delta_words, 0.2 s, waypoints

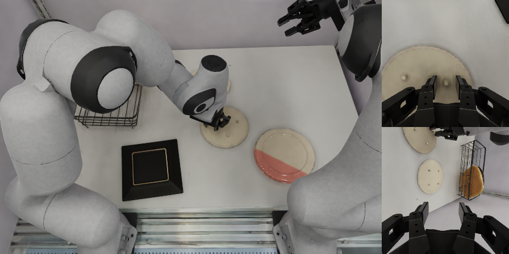R 286 688 749, -79 61 -1, -61 -79 0, 48. L 40 935 526, 0 100 -2, -90 1 44, 30. Camera 973, -3 87 48, 100 4 0

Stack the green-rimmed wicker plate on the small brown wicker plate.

R right 0 tipaway 0 open 1 L right 1 down 2 tipaway 1 open 1
